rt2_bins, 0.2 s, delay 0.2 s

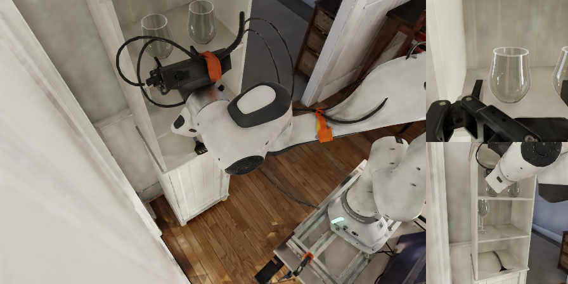R 541 347 969, 98 -22 -3, -22 -98 -1, 88. Camera 79 605 1396, 41 -34 -85, -63 -77 0

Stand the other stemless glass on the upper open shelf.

0 128 128 128 128 128 128 0
